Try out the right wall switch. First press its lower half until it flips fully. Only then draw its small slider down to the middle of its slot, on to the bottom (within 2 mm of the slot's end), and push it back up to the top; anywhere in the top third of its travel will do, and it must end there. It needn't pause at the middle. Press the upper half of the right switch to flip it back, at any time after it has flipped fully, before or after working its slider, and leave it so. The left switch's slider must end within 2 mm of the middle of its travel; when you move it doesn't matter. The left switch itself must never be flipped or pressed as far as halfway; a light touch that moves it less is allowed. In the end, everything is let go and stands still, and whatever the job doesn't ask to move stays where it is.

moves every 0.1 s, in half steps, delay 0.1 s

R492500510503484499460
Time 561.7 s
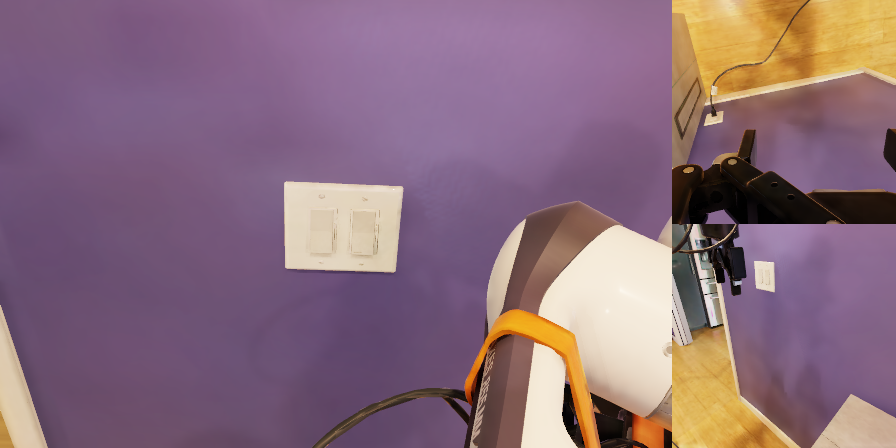C542 R549672361484598508404483520089e507608249

R487500518507470498460
R476502534513446494460
R472502545520430493460
R467502558528412489460
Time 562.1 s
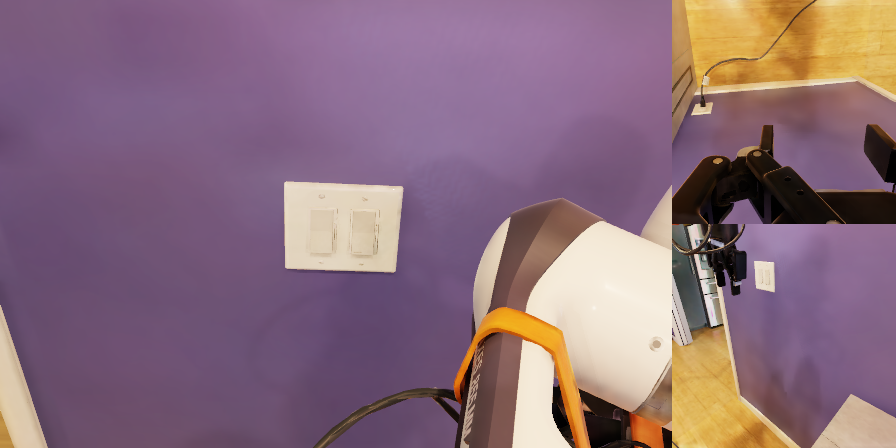C542 R545672365484598509401484498057e509608249

R465504564531400486460
R459506568537390482460
R456508571541384477462
R454508577547382471472
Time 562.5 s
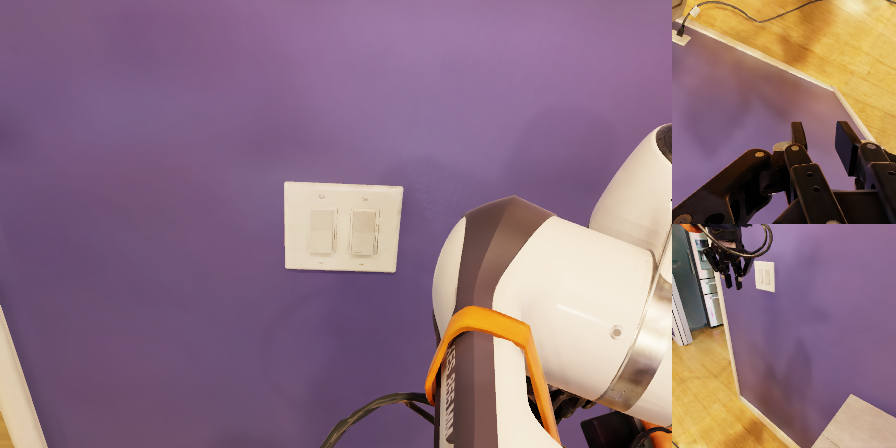C542 R538672376484597517416495446019e515608249

R449506579551382468481
R445504578555388463491
R441504578558394460500
R439502575559408458500
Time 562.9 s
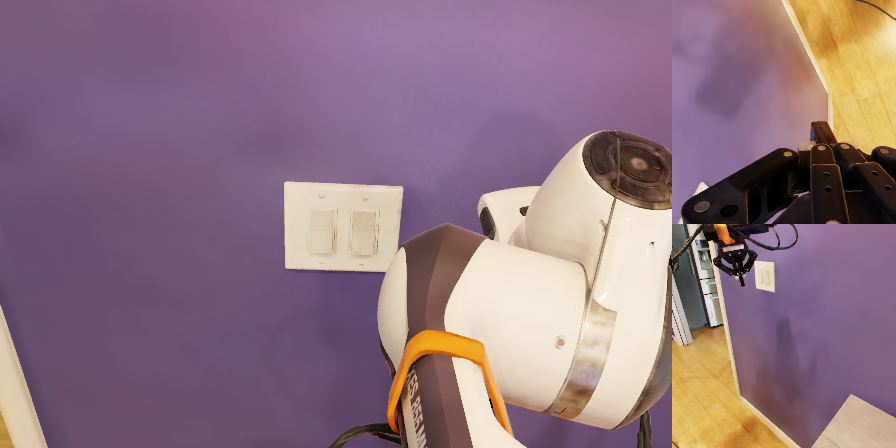C542 R529673390486593533460525412000e521609250

R437502575559418458500
R438502573557438464500
R440500574557454468500
R443500572553474477500
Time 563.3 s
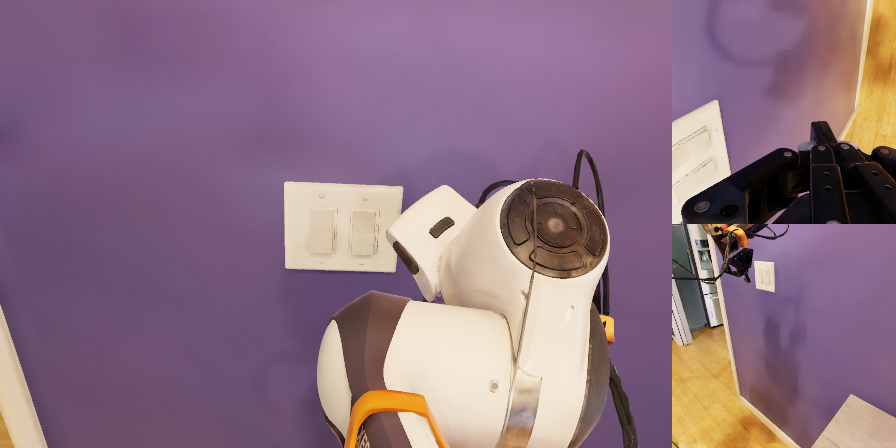C542 R519673403488583555498555416000e525609251

R445502571551488485500
R450504569546498492500
R450506569543502493500
R457506563540506496500
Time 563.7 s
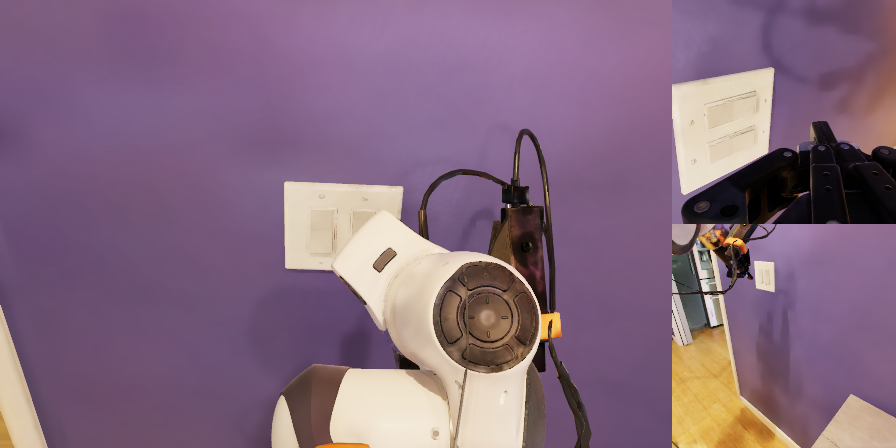C542 R510672414489567573505574433000e523607256

R463506559536508496500
R475506550531508497500
R482506542527506497500
R491504529518504498500
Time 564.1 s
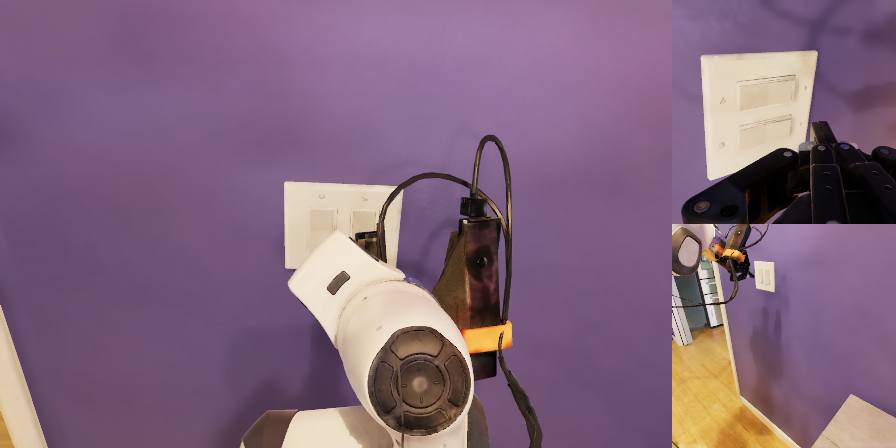C542 R504672422492553584505585447000e516604266

R499504515509502499500
R504498506
R506492502
R506490502
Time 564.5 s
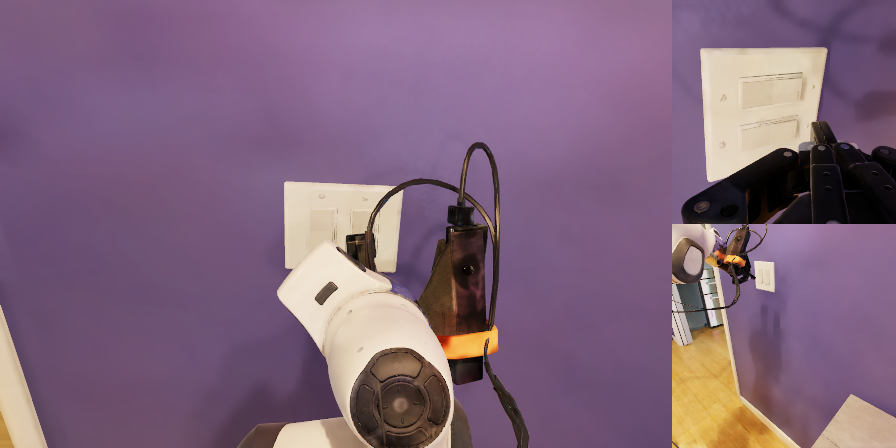C542 R503674423493551585505586449000e513604270

R506490502
R504492501
R502496501
hold
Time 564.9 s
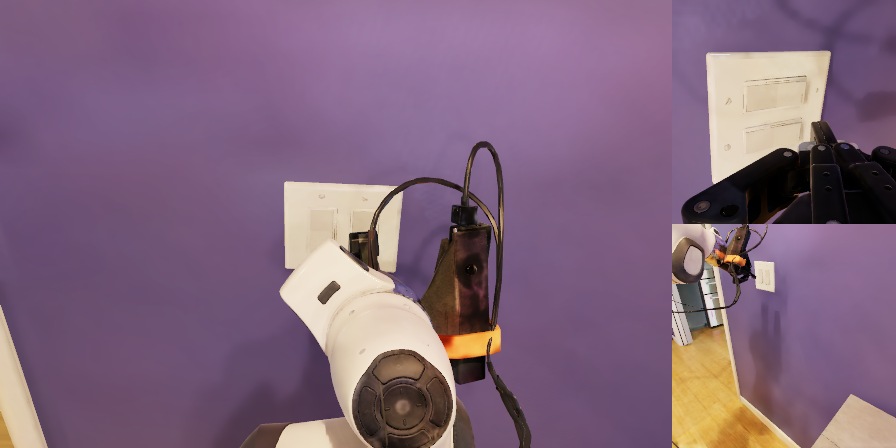C542 R504673424493550586504586450000e512604270

hold
hold
R500510522
R502522546
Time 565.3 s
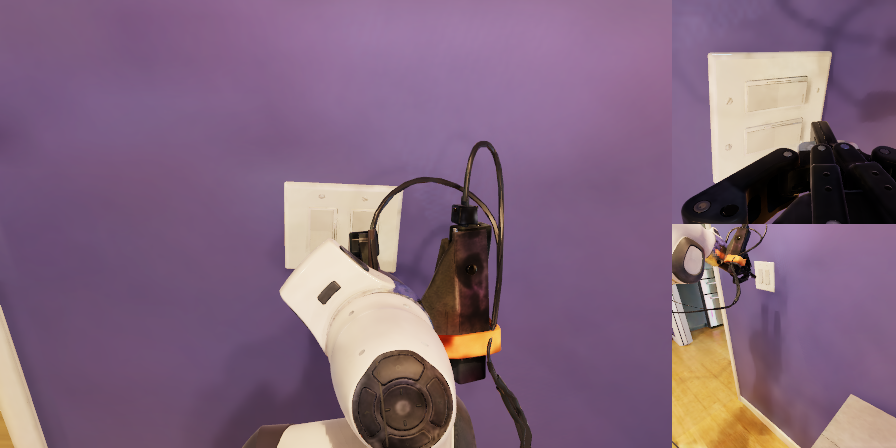C542 R504673424493550586504587450000e512603272

R502532563
R503540576
R506540575
R505538572
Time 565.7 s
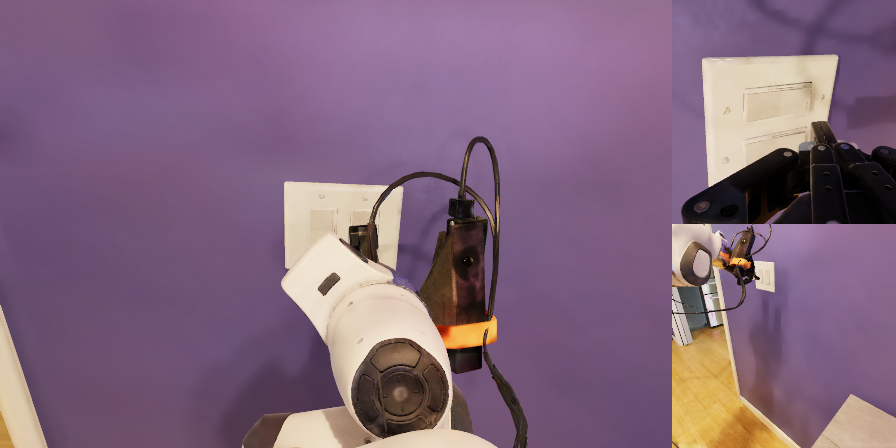C542 R505677431493550586504586450000e512604279

R501526558
R498518546
R497508535
R496504528
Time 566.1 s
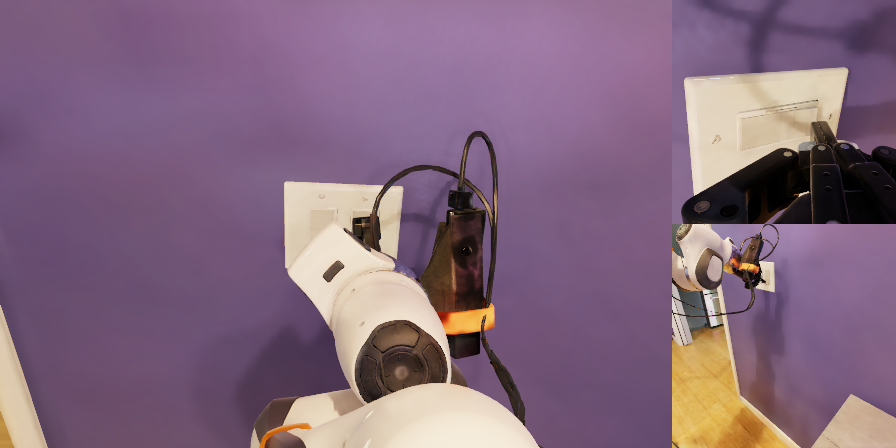C542 R505680437494550586504586450000e511604288

R498502523
R497504520
R497504518
R498506516
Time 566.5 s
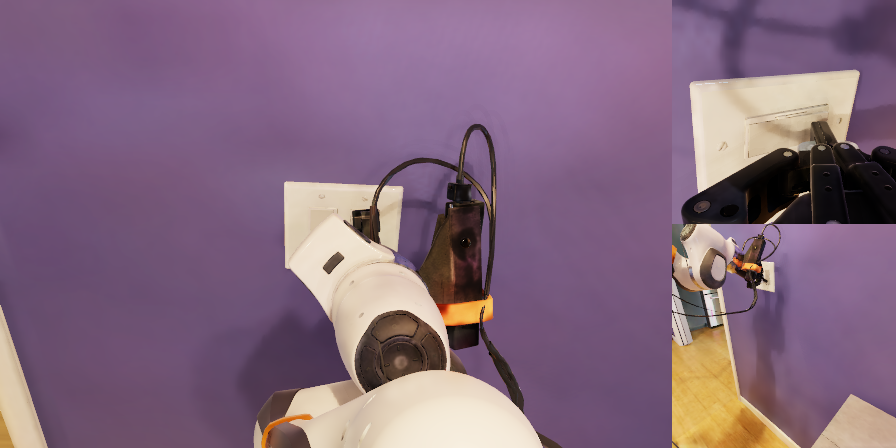C542 R505680439493550586504587450000e511605290

R496506516
R497506514
R496506516
R498506516
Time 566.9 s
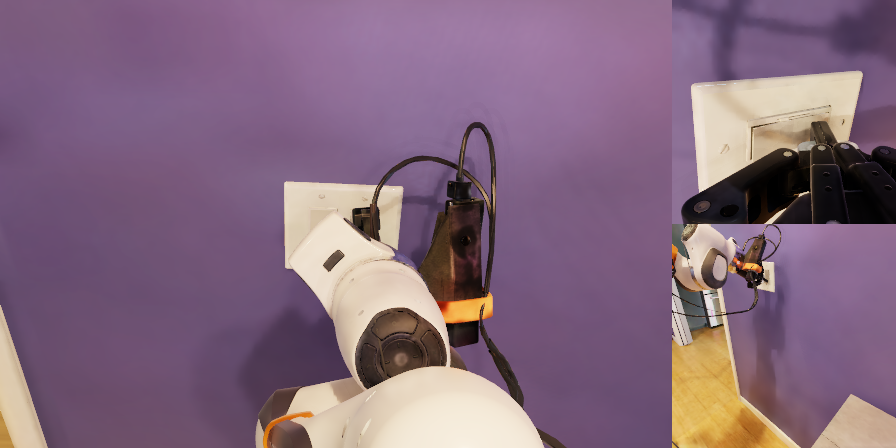C542 R505680440493550586504587450000e511605290

R497506518
R497506520
R497506520
R497506520
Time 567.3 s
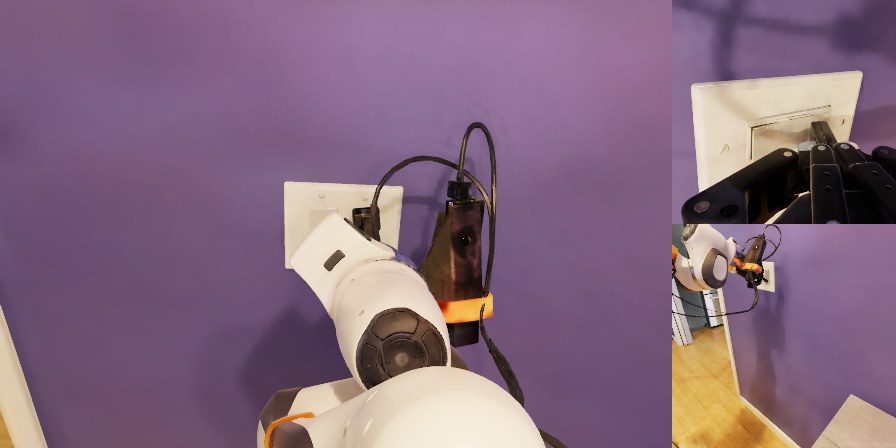C542 R505680440493550586504587450000e511605290

R497506520
R497506520
R497506520
R497506520
R497506520
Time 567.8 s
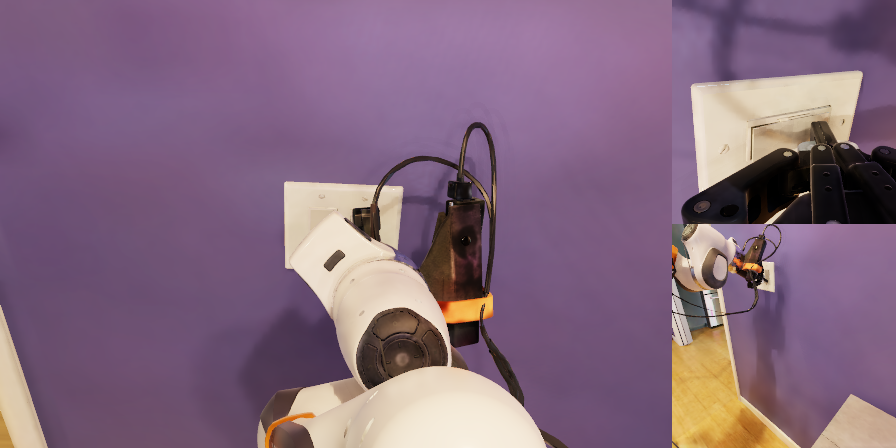C542 R505680440493550586504587450000e512605290

R497506520
R497506520
R497506520
R497506520
R497506520
R497506520
R498504489
R498500459
R502494460
R508486462
R512478473
R516476480
R513482483
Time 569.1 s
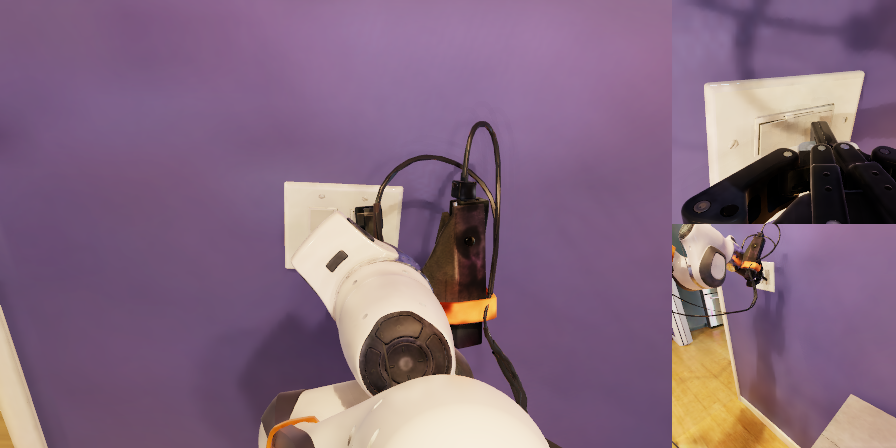C542 R506677438493548587504588452000e512604288

R509486486
R505490491
R505492493
R502494494
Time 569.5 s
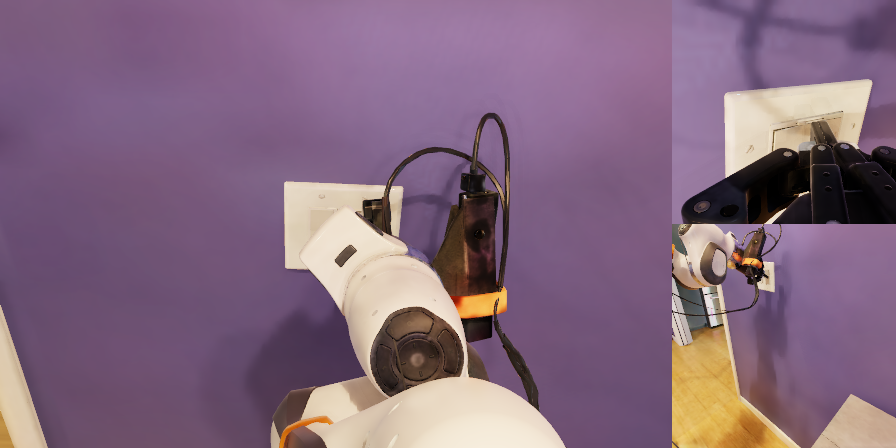C542 R508674439493548588504588452000e513604287

R502496494
R501498492
R500500489
R500502489
